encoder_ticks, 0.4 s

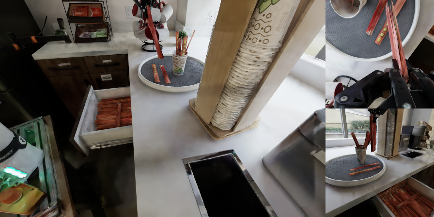R joints -12 9 17 -88 9 109 -86, 660 84 323, 19 22 -96, -98 6 -18, 9. Camera 282 -508 416, 46 57 -68, 79 -62 1
1915,2155,2238,1049,2147,3290,1071,9

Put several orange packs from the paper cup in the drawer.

1942,2061,2241,891,2059,3311,1200,0
